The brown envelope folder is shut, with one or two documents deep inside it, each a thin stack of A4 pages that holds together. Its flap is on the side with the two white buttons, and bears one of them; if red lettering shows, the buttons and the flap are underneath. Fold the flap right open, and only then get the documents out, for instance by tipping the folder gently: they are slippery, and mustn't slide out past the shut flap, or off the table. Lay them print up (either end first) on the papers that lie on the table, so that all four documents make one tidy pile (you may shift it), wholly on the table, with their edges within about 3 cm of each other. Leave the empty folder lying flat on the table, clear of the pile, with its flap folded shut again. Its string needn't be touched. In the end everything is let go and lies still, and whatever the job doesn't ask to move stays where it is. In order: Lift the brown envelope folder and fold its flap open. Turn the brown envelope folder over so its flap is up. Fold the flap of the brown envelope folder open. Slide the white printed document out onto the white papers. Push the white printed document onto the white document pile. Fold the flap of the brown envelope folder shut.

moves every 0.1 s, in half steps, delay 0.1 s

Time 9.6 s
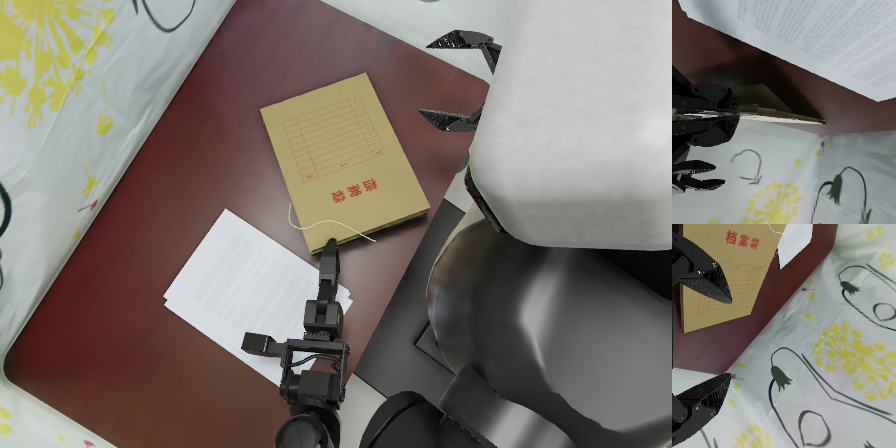C580 R530678335405526519500441581093e660617298 L495712275515528595489405530002e507641153

R529534454533474492500 L451492470500524493499e434496520
R526542452536470493500 L455492475502520484499e441508530
R516554456537468494500 L457490486504512481499
R508560458538468499500 L460492491503508476499
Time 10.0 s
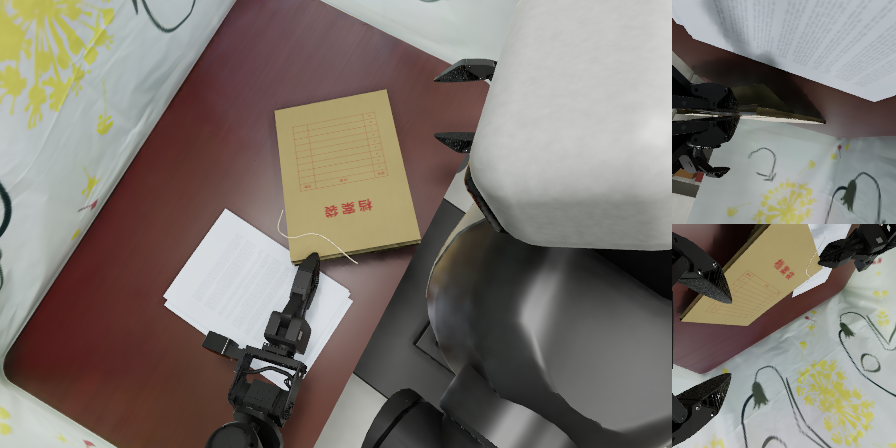C580 R534685326404527508484425564093e661616301 L488710270530525592485406531002e495640156

R502566463537468502500 L472494494503506476499
R497572463536468500500 L474496498501504480499
R493564468532470501500 L484496501500502486499
R493556471528474503500 L489498502502502492499
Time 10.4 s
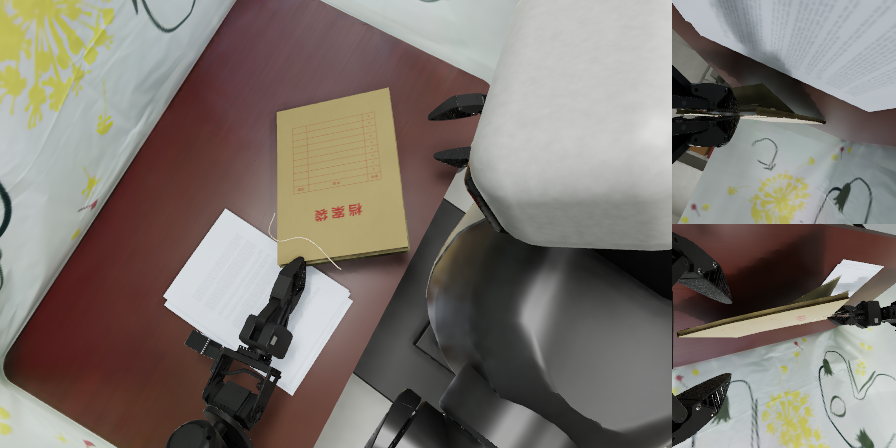C580 R535698318404527493472411536093e658623307 L483709268537519591472409530002e488643163

R495538482521482503500
R497524488513490501500
R497510495506496501500
hold
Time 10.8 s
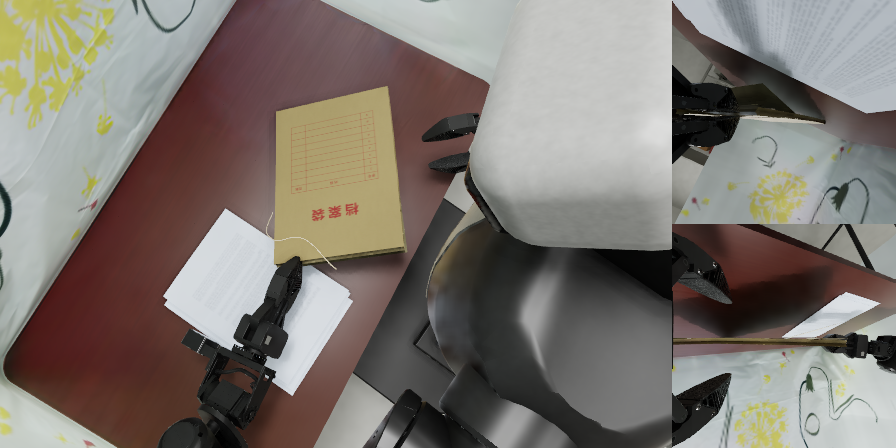C580 R534705314405527486470407520093e656628311 L482708268538517591470409530002e486644165

hold
hold
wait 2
R474502498500500500460
R449504495499500498460
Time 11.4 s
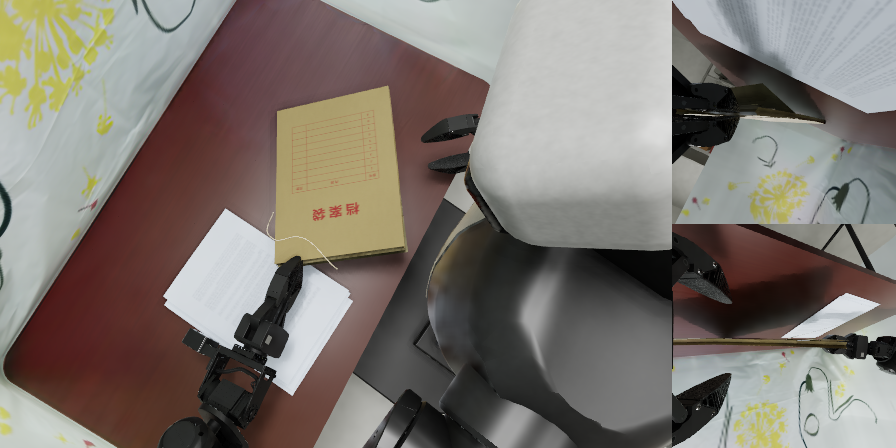C580 R533706314405528485470407520089e654631311 L482708268538517591470409530002e486644165

R433504494500500500460
R430506492501500502460
R447506492499500503460
R466506496498500501460
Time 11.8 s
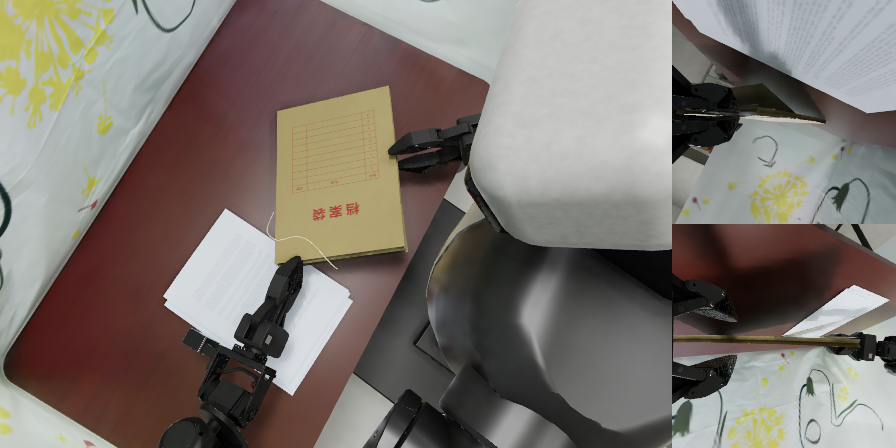C580 R522707313405528485470407520040e650637310 L482708268538517591470409530002e486644165

R486506497500500500467
R494500499500502500481
R499500498500502500492
R500498500500500500490
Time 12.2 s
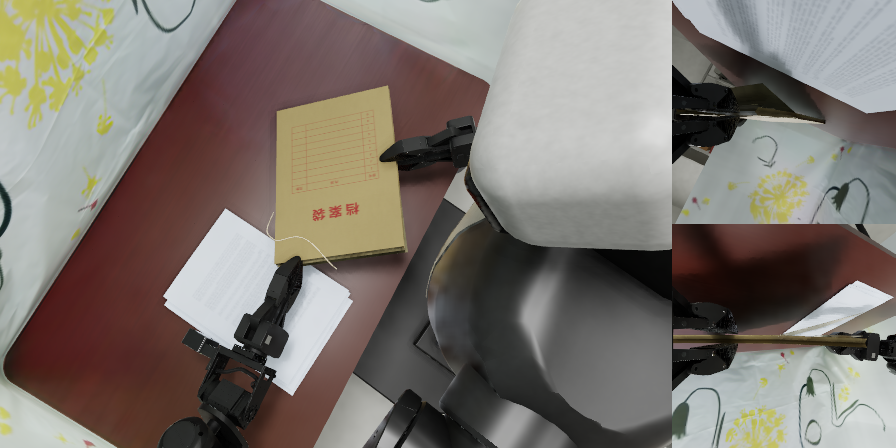C580 R519708313405528486470407520011e648640310 L482708268538517591470409530002e486644165

R500498500500500500490
R499498498500500500490
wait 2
L494492487500500500540
L486484476500500500540
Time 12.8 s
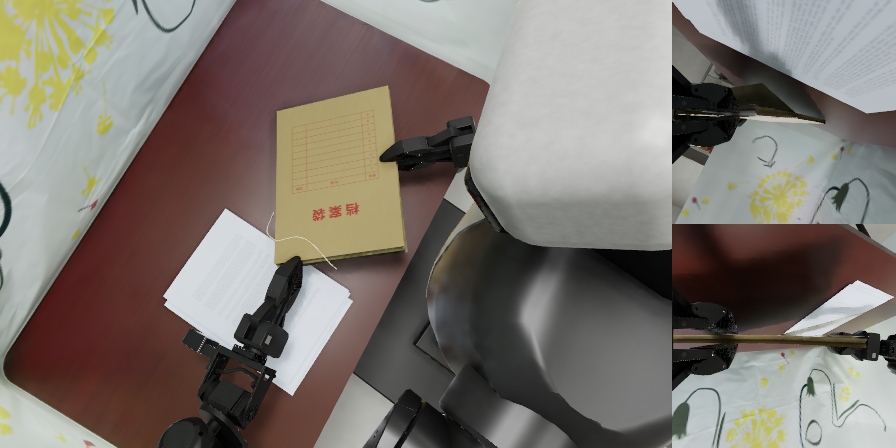C580 R519708312405528486470407520011e648640310 L482708268538517591470409530008e485643165

L472474461499508506540
L458470456501516512540
R482478505488500503490 L446474462502526521531
R462452508478502507490 L445476472502534525520
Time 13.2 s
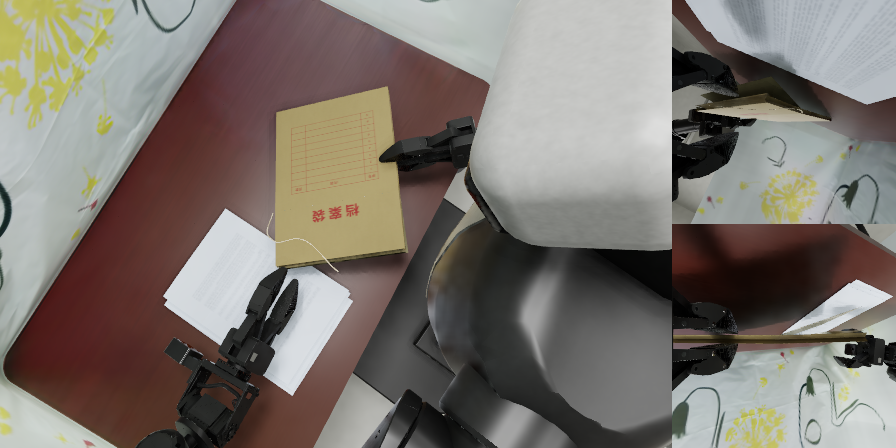C580 R518707312405527485470407522011e648641310 L478704260546518587477408532056e481640165

R443426509462502511490 L446474481503538527508
R433412504445502510490 L448474484503538527500e431458544
R439424502438500508490 L453474483503540527500e436450538
R453438498437500503490 L460478476500542529500
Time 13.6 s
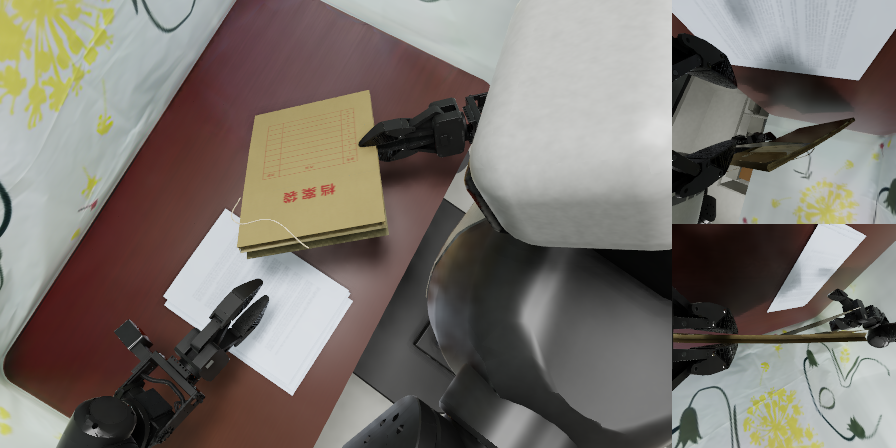C580 R505691314403514480477422557011e644645314 L467699254566528569506406533070e467634175

R463454496437500499490 L462478479502542528500
R468456492437500496490 L460476479503542527500
R474466491438498493490 L462478479503540527500
R476466489436498494490 L462480479503540527500
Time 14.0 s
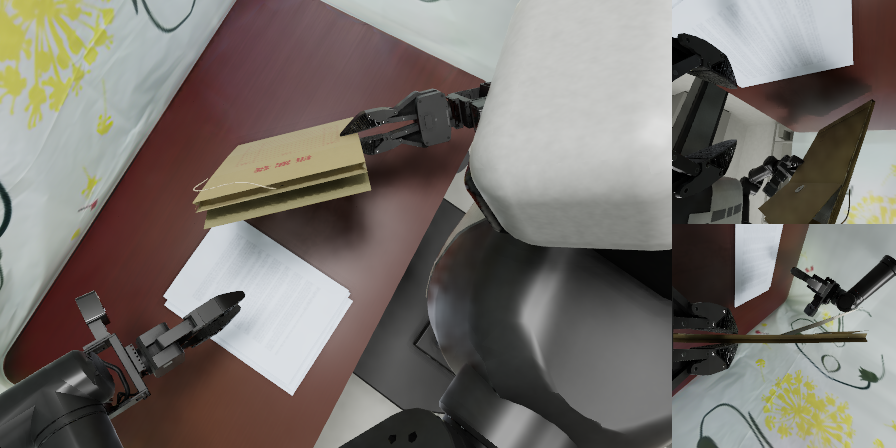C580 R499683314403507476475457587011e640649316 L459695249577542548533409525070e459626181

R481478489437498492490 L463482481503540527500
R481486486438496490490 L465482483503540527500
R484500484437496489490 L466482489504540528500e478458514
R486508486436496487490 L467484493507538529500e481458511
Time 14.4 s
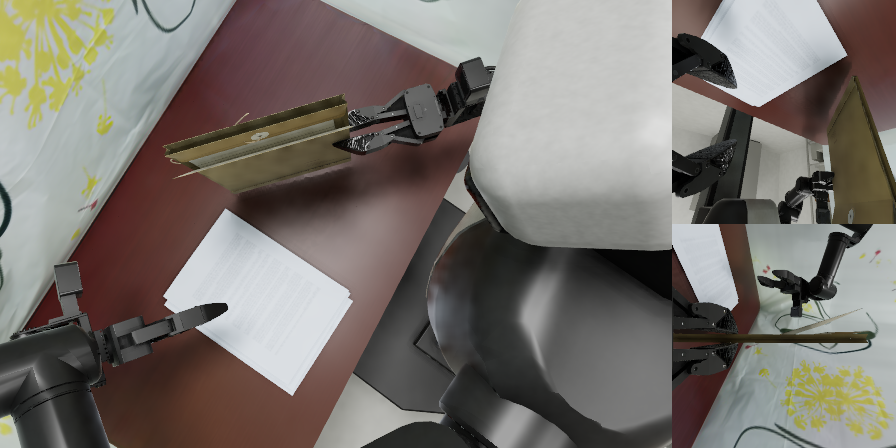C580 R496681312404503472472498596011e638650316 L453692246579554529553416512070e455620184

R489514483437494484490 L469488497508538531500
R489516483440494485490 L471490500510538529500
R492512481441492484490 L474490512512536528500
R494512480440492482490 L477492516514534529500
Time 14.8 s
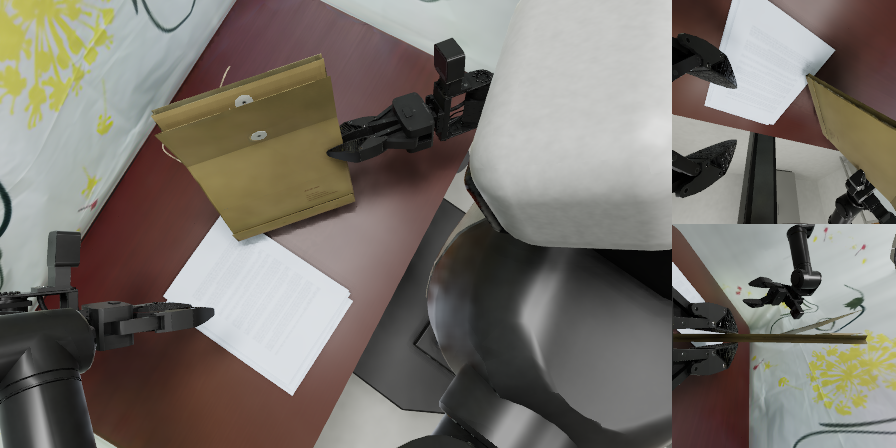C580 R494684308406500467472550582011e635653316 L446690246570571511572431487070e453614185

R496514479441490479490 L482496527518534531500
R496518479442490478490 L483500533518532531500e497478492
R498524475444488477490 L488502544523530531500e498482494
R500532471445486474490 L492504549524528529500
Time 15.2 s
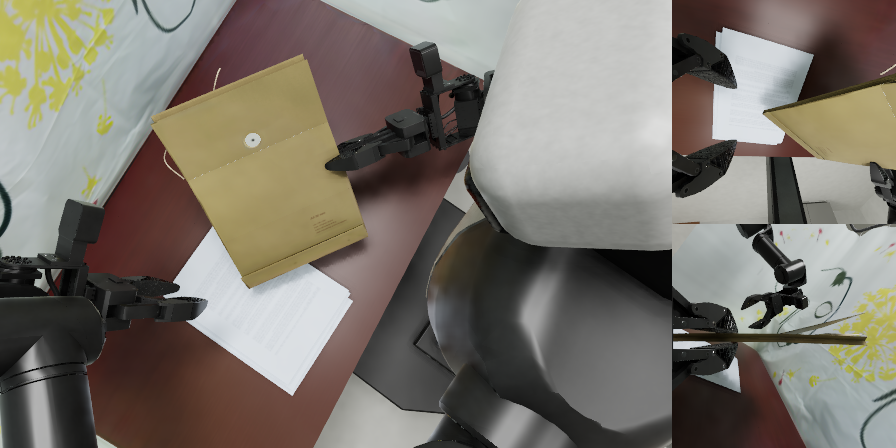C580 R494688302409499459478584549011e631655318 L442690253554584508579453461070e453611184

R504546463446482473490 L501510559528526527500
R506558455448480472490 L504514572529526526500
R507566450458478473490 L509516575531524525500
R509568448465476476490 L511518582534522526500
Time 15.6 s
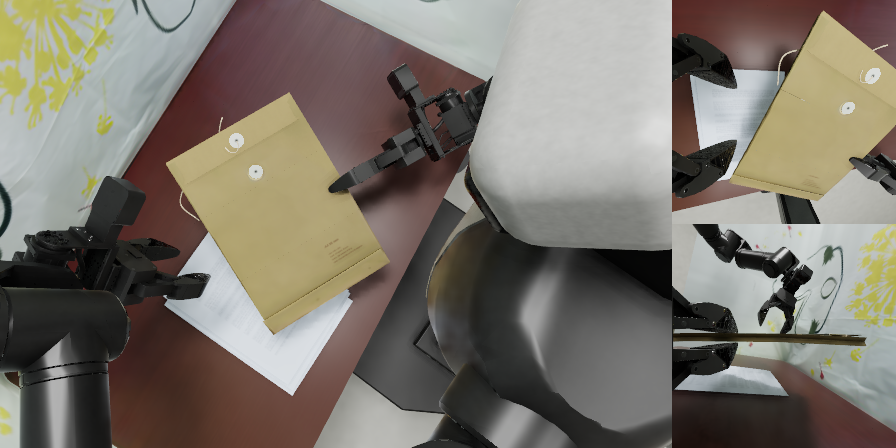C580 R496699292416500446492599512011e624659321 L442693268538591518577480440070e453612182

R504552463477484484490 L514520582535524524500
R500532478489490491490 L513520580533524524500
R501512490495496496490 L512518572529520522500
L514516565527518518500e508530504
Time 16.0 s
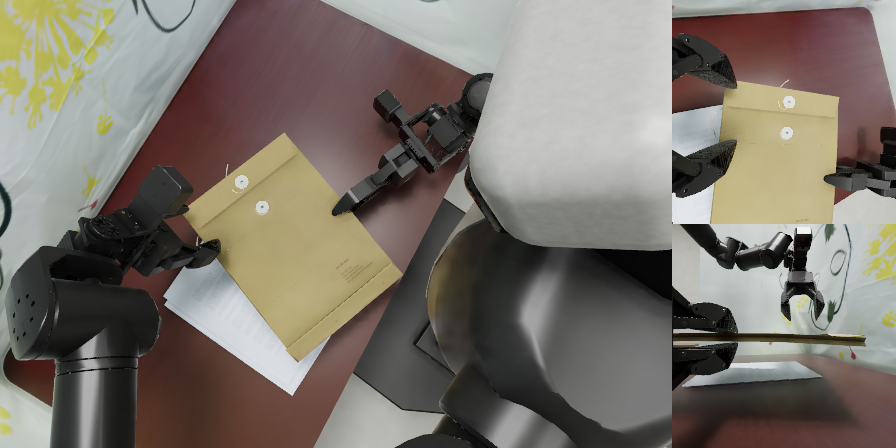C580 R497707286421501439501600501011e617662323 L443697285525590535568510427070e454615183

L510512541518512512500e508524502
L509506528512506507500
L502500513505502504500
L503500505
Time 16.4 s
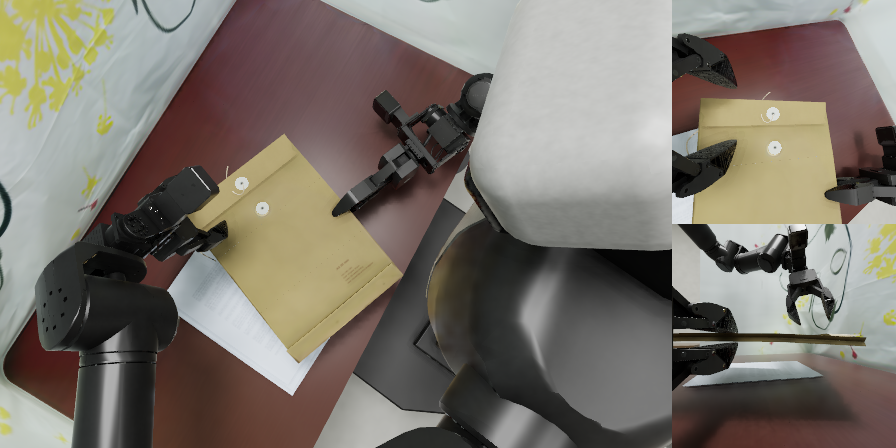C580 R497707286421501439501600500011e617662323 L445699291522588542562520424070e455618183

hold
hold
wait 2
L498512504
L498524508
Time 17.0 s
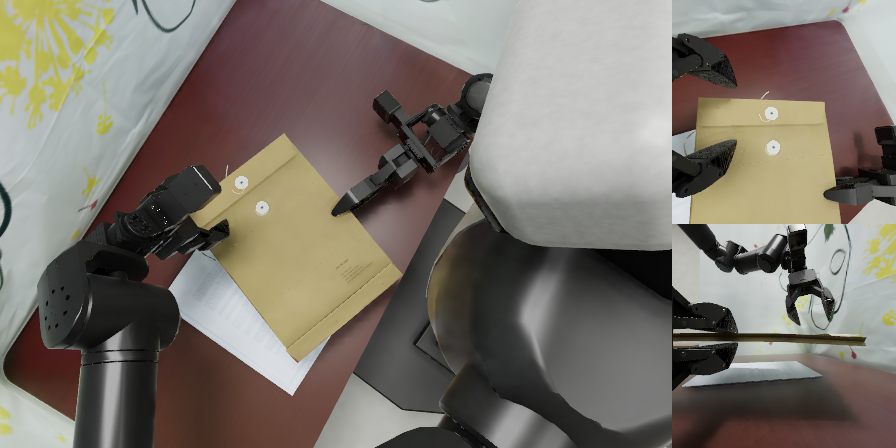C580 R497707286421501439501600500011e617662323 L445699291522588542562521424070e455619184

L498532511502502499500
L498534508
L496536508
L498536508
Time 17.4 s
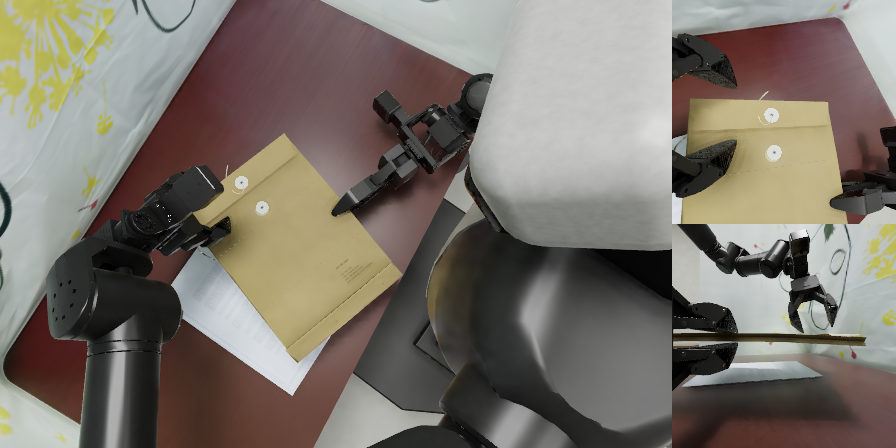C580 R497707286421501439501600500011e617662323 L444705294522588542561521424070e455622187

L495522511
L489510509
L486502512
L486500512
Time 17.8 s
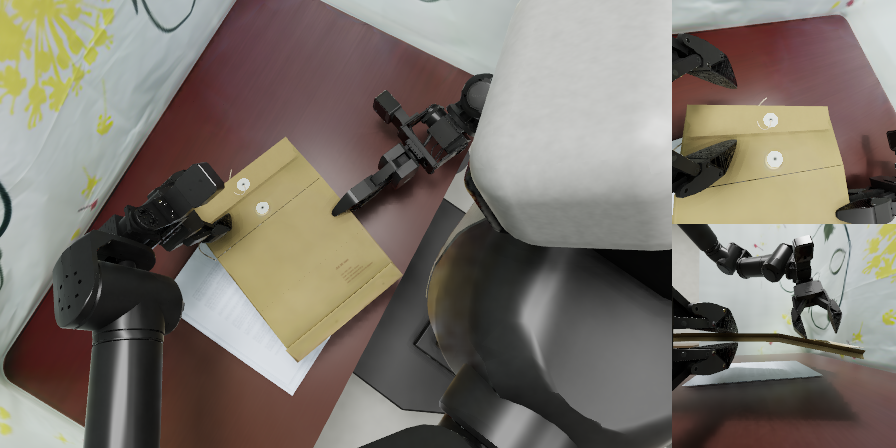C580 R497708287420501439501600500011e617662323 L443708296523588542561521424070e455624190

L487500513
L487500513
L486484512
L485468510
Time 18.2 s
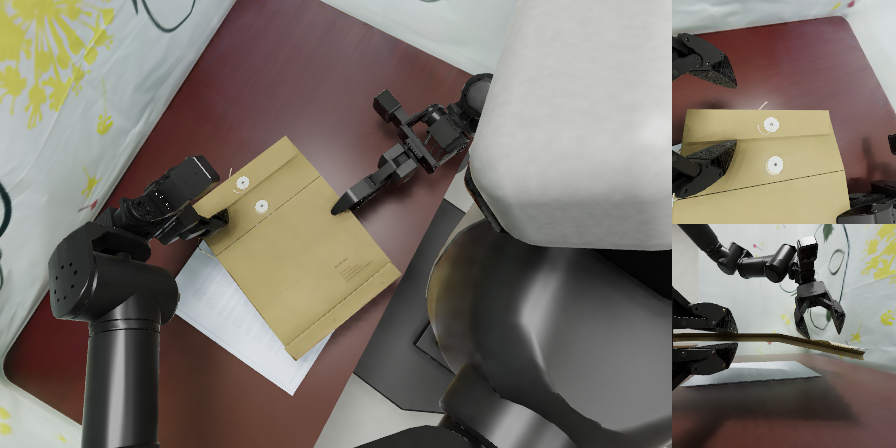C580 R497707287420501440501600500011e617662323 L442708298523588542561520424071e454624192

L483464514
L485466517
L481474525
L474480529e498508526
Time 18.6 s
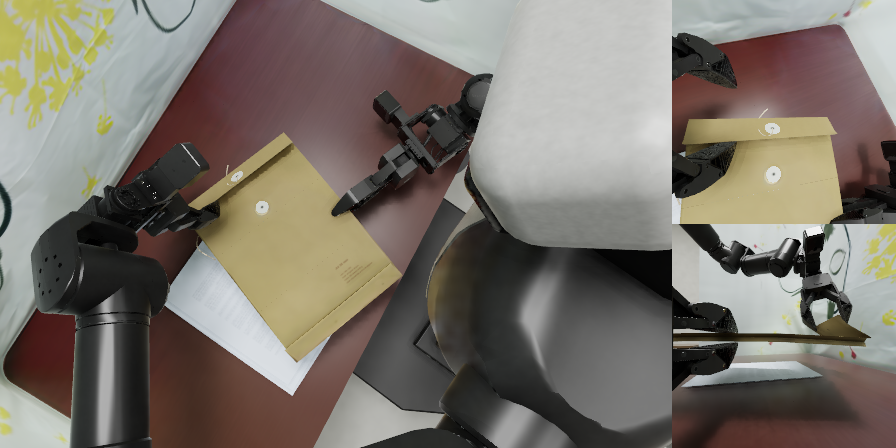C580 R497707286420501439501600500011e617662323 L439702301523588542561520424071e453623194

L472490533e499514534
L471498536
L472512530
L474518527
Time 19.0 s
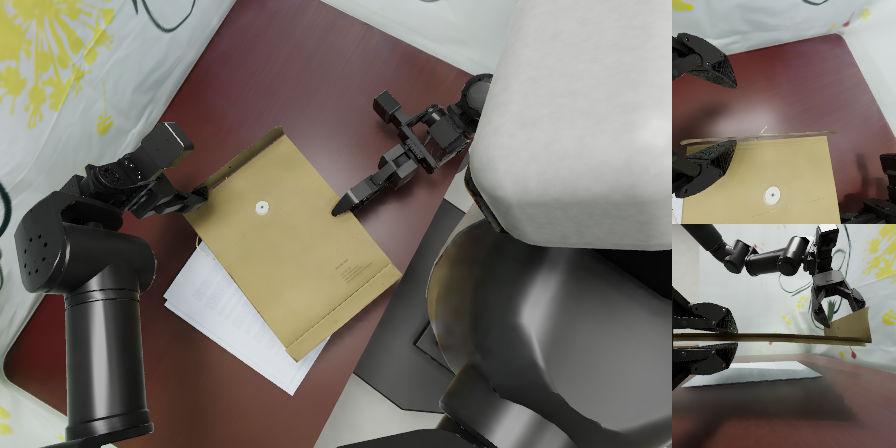C580 R497707286420501439501600500011e617662323 L434701308523588542561521424071e452625202

L481526518
L486532514
L491534508
L495534503
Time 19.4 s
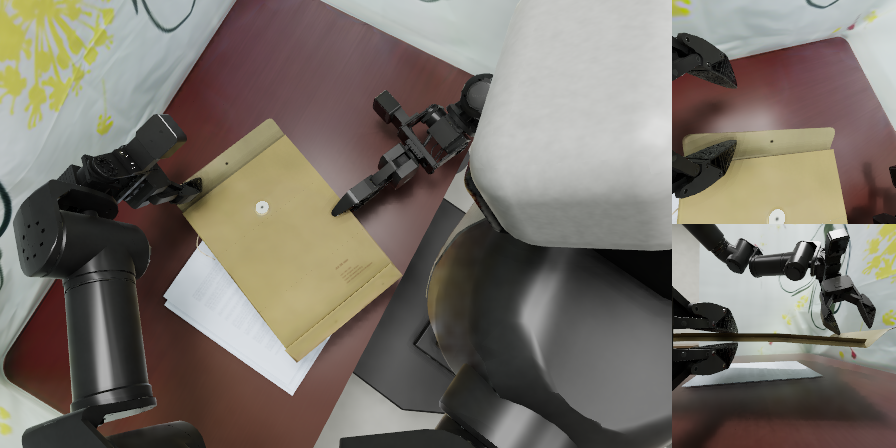C580 R497707286420501439501600500011e617662323 L431706311523588543561521424071e453627207

L484500498500496500500
L471466496501494497500
L469456497506482491500
L474464498509468489500
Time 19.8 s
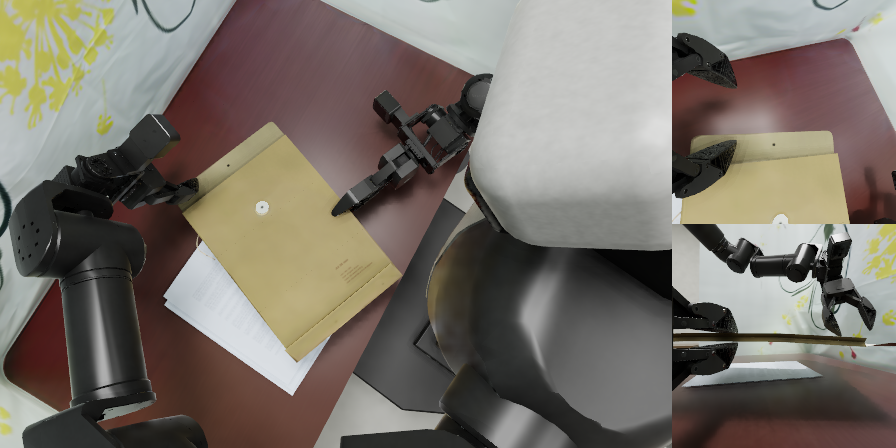C580 R497707286420501439501600500011e617662323 L427703311523586545567520428071e453627206

R497498492498498501490 L484476491510462486500
R496496486 L493478493513460484500
R496494479497496499490 L492482491512458482500e516522456
R495494474496494498490 L493484490512458482500e519524461
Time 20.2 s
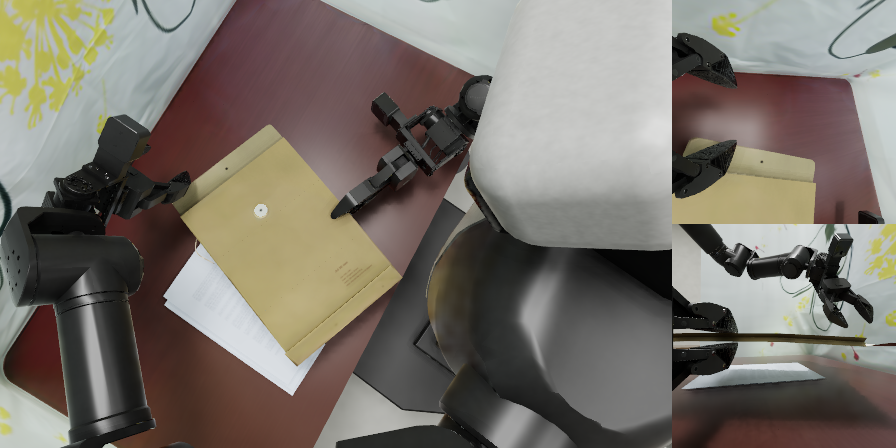C580 R496707284422500438501600499011e616662323 L424699309516580557587516453071e454628199

R493492471 L497482495514460481500
R491492472497496499490 L494484492512460482500
R493494471497494499490 L492486491512458482500
R493498471499494498490 L493486490512458482500
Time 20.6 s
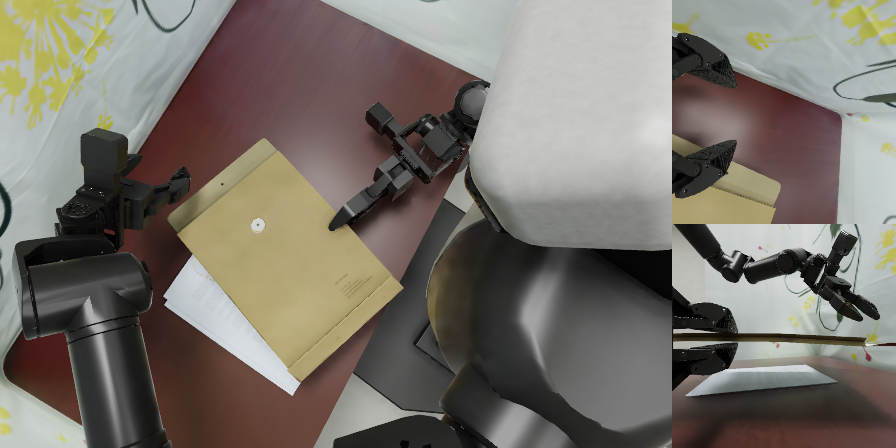C580 R495705279424499435501600497011e615663321 L423697309509574567597508479071e458631193

R494502473498494497490 L494488487511458483500
R494504470496492498490 L494488487511458483500
R492506474498494497490 L494492484508458483500
R492506474498494497490 L492496481505458482500e534540487
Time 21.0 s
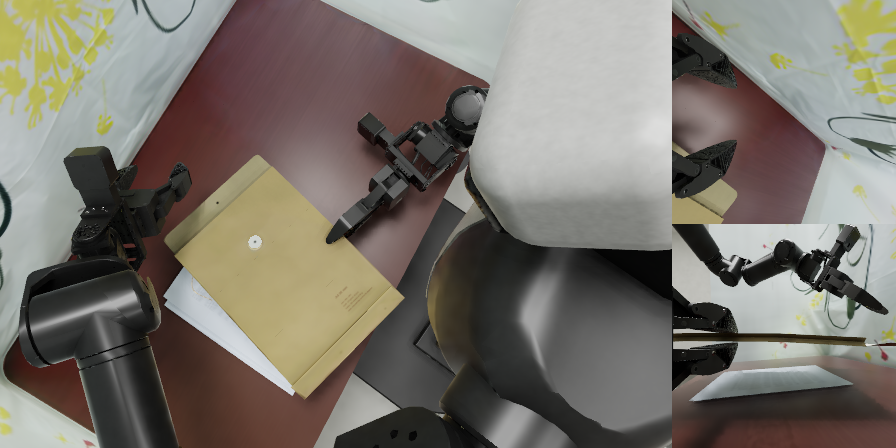C580 R494706273427499432503600496011e611665321 L421695306495568573599496510071e462636187

R494508473498492497490 L493500478503458483500e537546494
R492510474499492498490 L494502477502456482500
R492512474499492498490 L493512468497458481500
R494512473498492497490 L493518464492458481500
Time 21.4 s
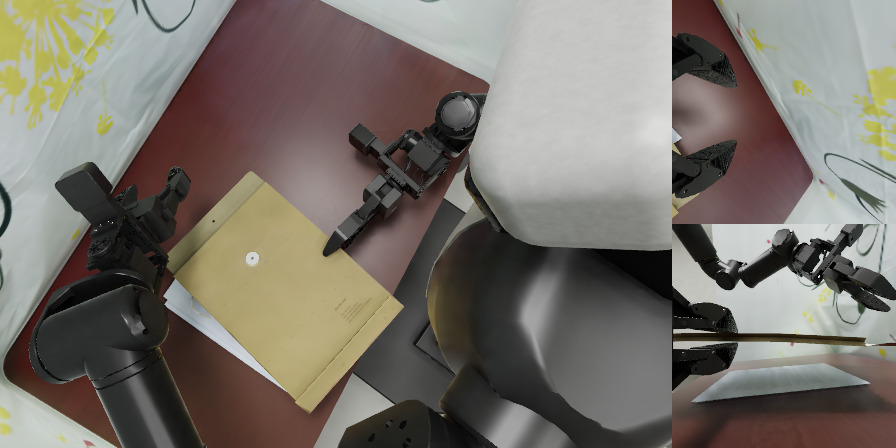C580 R493707267431500428505600495011e607666320 L420696301481570569590484541071e469644186

R492512474498492497490 L491530453485462481500
R492512474498492497490 L491542446480464480500
R492514474498492497490 L488556436471470481500
R493514476499492498490 L493564432466478482500
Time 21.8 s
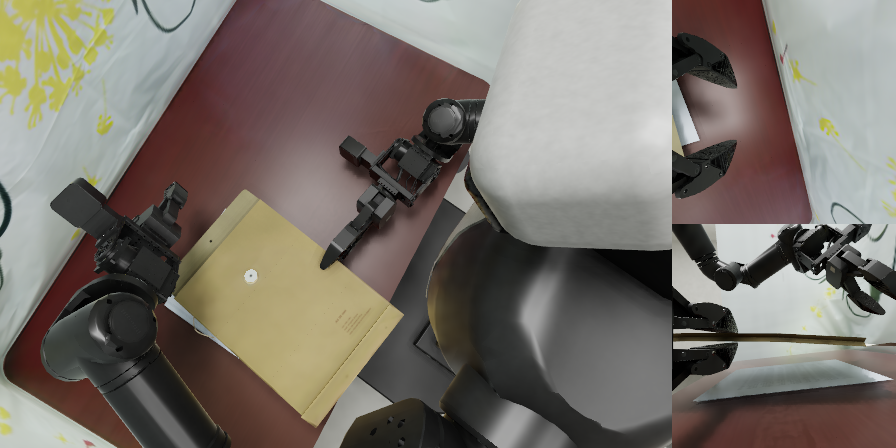C580 R492710261436500424508599493011e601667319 L419706288475583549571482568071e473650192

R493512476499492498490 L491566432463480481500
R493512476498492497490 L492568431463482481500
R493510476498494497490 L495562438466484482500e469478530
R496510479499494498490e476500511 L497558445467486483500e466472525
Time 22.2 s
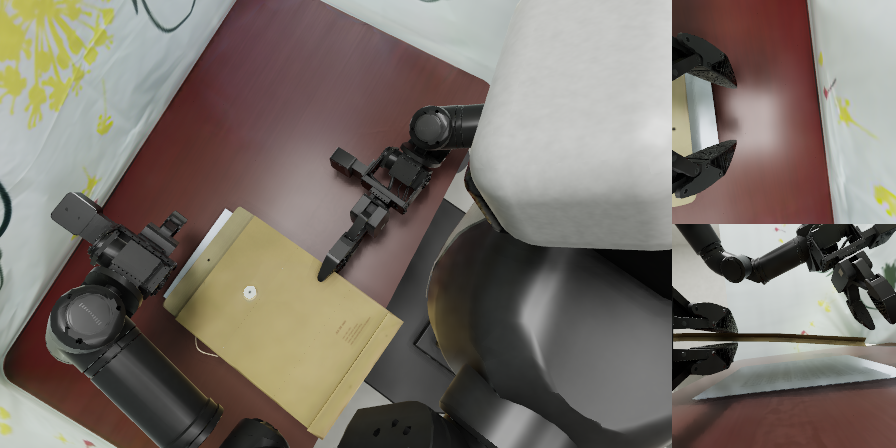C580 R491712257439500421510599492011e596668319 L418717276480595526561491579071e471650200

R497508485e482498517 L493542454474492491500
R498508494502496499490 L498526472486494493500
R500508500 L501510490495498496500
R499504503 L501504497e493492497
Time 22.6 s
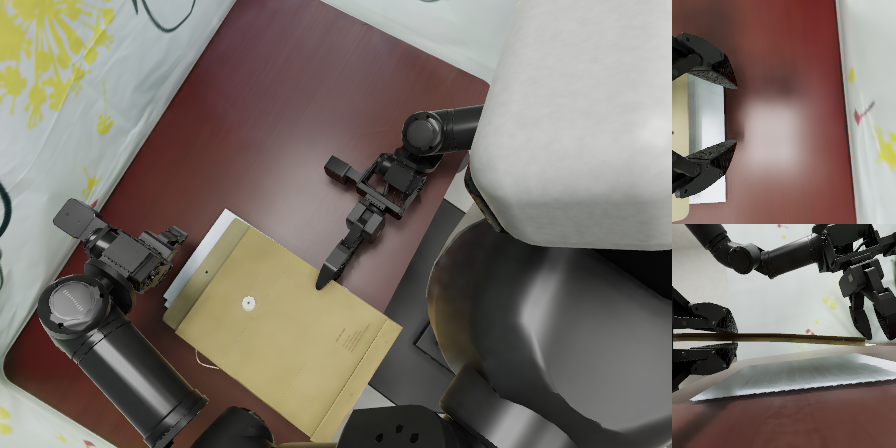C580 R490713254442500419511599492011e593668320 L417725268486598510556499583071e467647203

hold
hold
hold
hold
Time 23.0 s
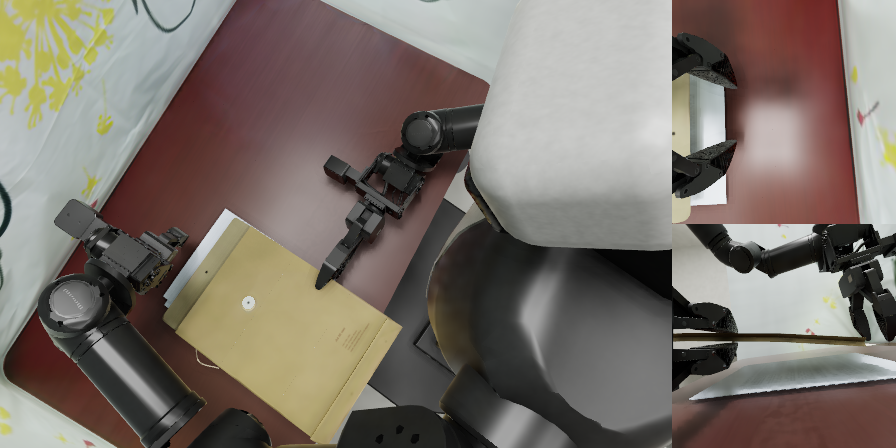C580 R490713254442500419511599492011e593668321 L417725268486599510556499583071e466647203

L504506507501498502510
L511514509502498503510
L519526511502498503508
L523532513502498503500
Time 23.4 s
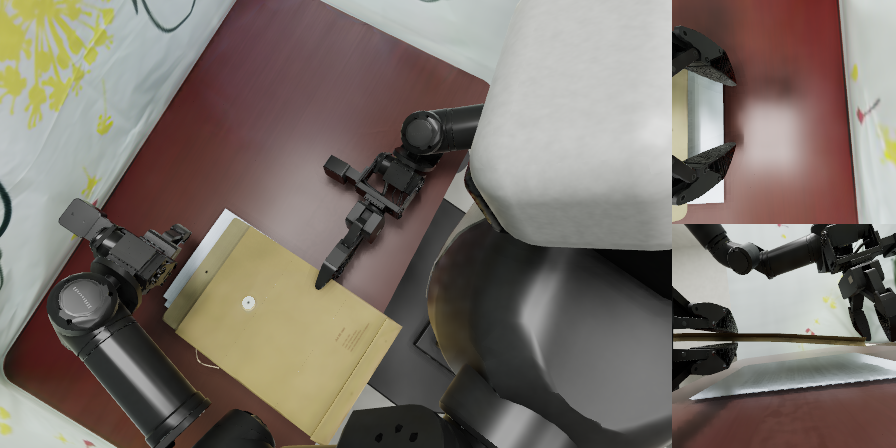C580 R490713254442500419511599492011e593668321 L418728269484598511555499584080e468648202

R496490508494500492490 L520532508e511508488
R490480514490500485490 L517530501e507504488
R479466523486502478490 L507522493
R474458527483500475490e487496516 L504516495
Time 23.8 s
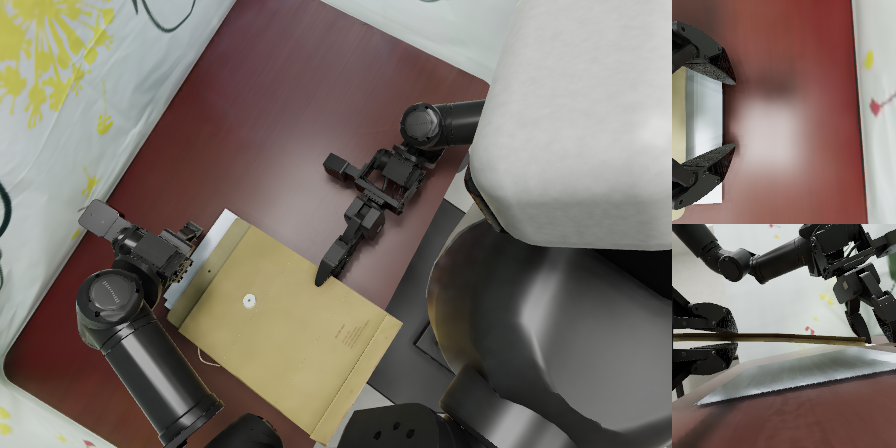C580 R489710256443502418523596486011e592668322 L421733270483598512555499584081e470650201

R471452529481500474490e483496518 L502510496
R474458529484500472490 L502508496
R474462522483500475490 L502506496
R473460518484500479490 L502506496
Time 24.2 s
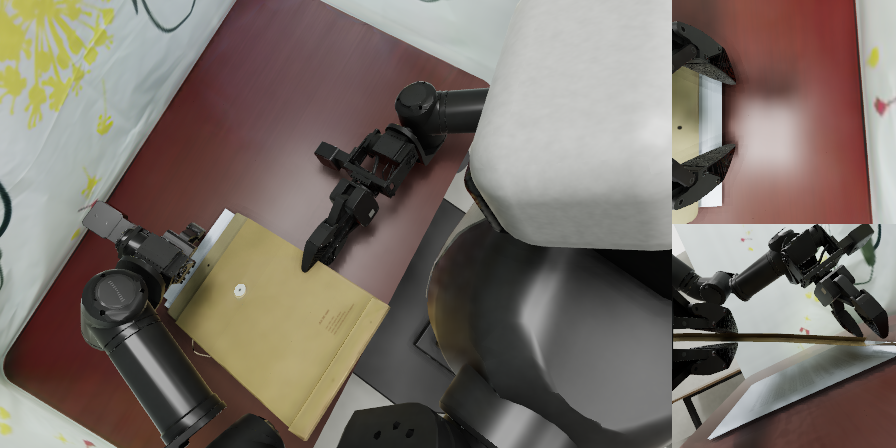C580 R484701262443502418541587474011e589668324 L421734270483598512555499584081e470650201

R479472509490500485490 L501504497
R486482504494502492490 L501502497
R493490500e502496513 L501502497
R497496499e500496514
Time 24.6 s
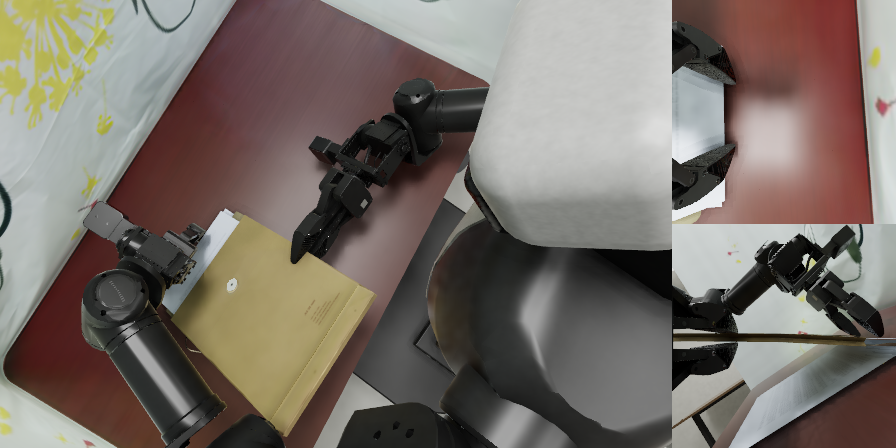C580 R481697263443502418547582469011e589667324 L422734270483598512555499584081e470650201

hold
hold
hold
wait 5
R511490491501500502490
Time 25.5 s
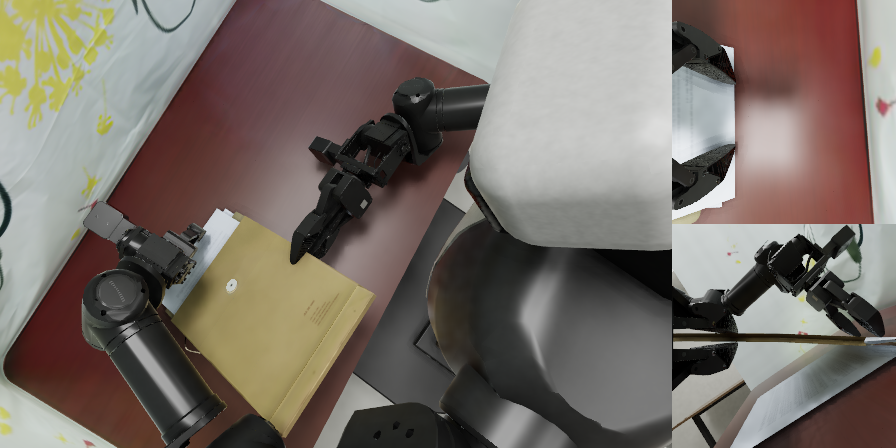C580 R481697263443502418547583469011e590667325 L422734270483598512555499584081e470650201

R524482482502500503490
R542474470502498503490
R552472466502500503490
R558472461502500503490
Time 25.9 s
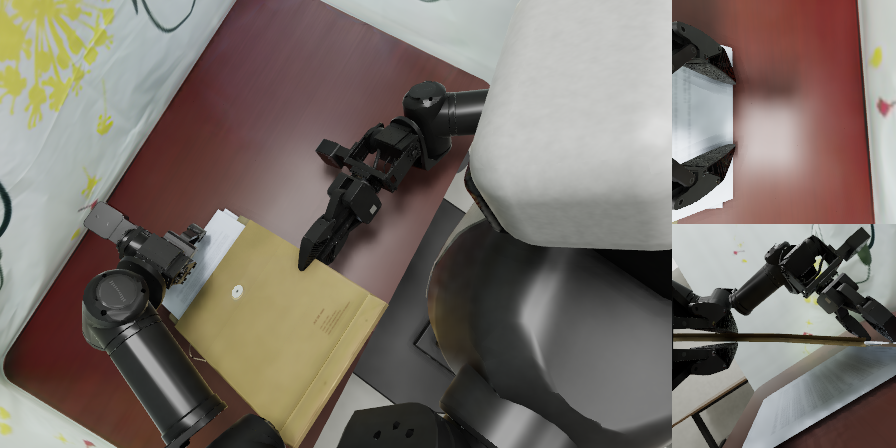C580 R487691259443502418545585471011e598667323 L422734270483598512555499584081e470650201

R563478461
R563490461501498502490
R563500461502500503490
R559514463
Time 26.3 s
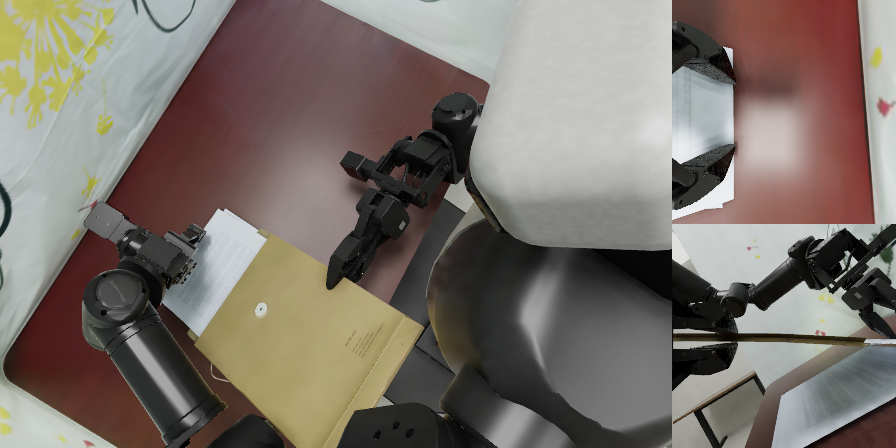C580 R498689252443502418543586472011e609666320 L422734270483598512555499584081e470650201

R559524463501500502490
R559530463
R558528461
R558526461501498502490
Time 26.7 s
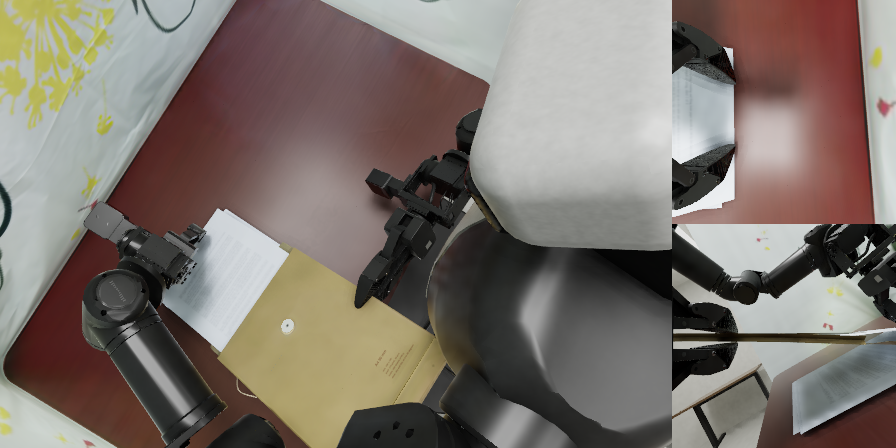C580 R509693245442502418541587473011e617663316 L422734270483598512555499584081e470650201

R561526462
R562522459501500502490
R563520458501500502490
R561518457501500502490
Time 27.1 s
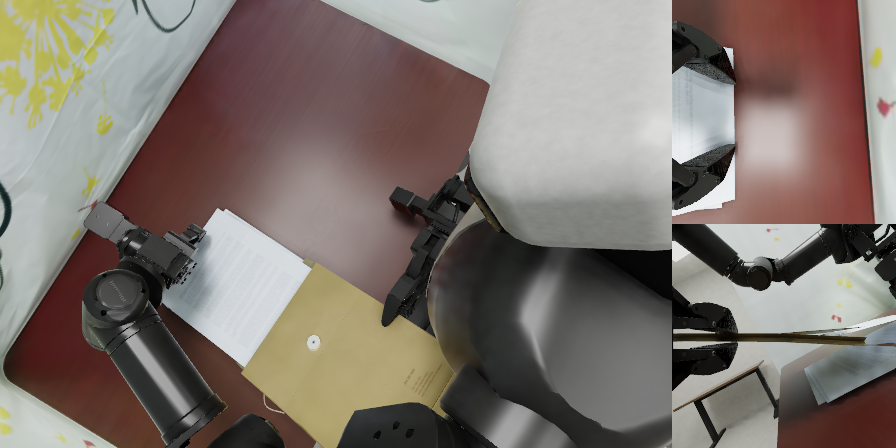C580 R522699236442502418539588474011e625660312 L422734270483598512555499584081e470650201

R561518457502500503490
R559516456
R561518455501502502490
R559520456502502503490
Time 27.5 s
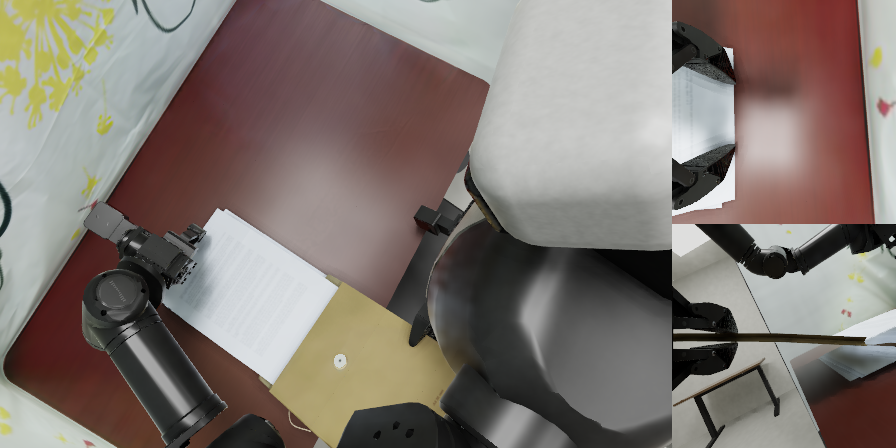C580 R531702229441501419536590475011e631657309 L422734270483598512555499584081e470650201

R563518453503502505490
R556518461505502504490
R554516462505500504490
R537512476
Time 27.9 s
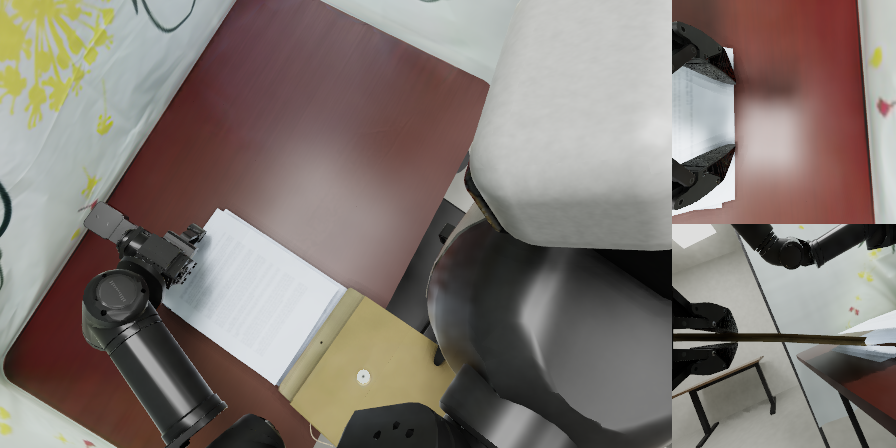C580 R543706221439501420531593478011e637653306 L422734270483598512555499584081e470650201

R527508482501498502490
R512506492
R507504496
R503502498
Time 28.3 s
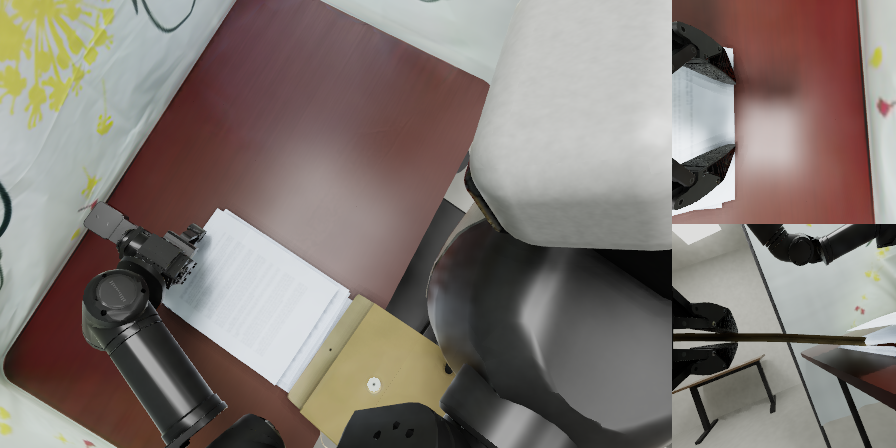C580 R546706219440501420530593479011e638652305 L422734270483598512555499584081e470650201

R503502498
R503502498
R503502498
hold
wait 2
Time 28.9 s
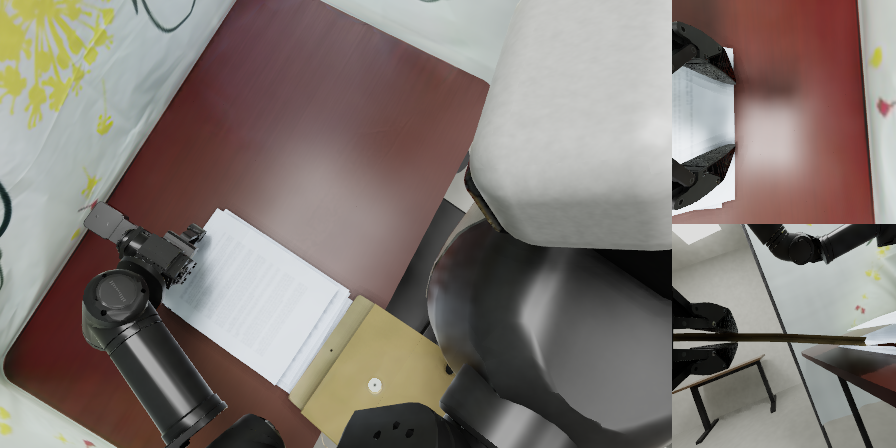C580 R546707219440501420530593479011e638652305 L422734270483598512555499584081e470650201

hold
L495498503
L492494506
L488496508
L488502511
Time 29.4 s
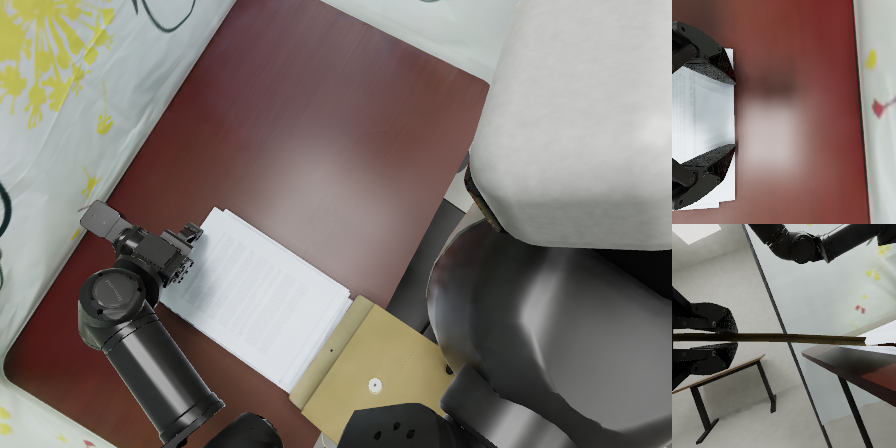C580 R546707218440501420530593479011e638652305 L420733271483598512555499584081e469649202

L491506508
L494508506
L502508499
L508506497
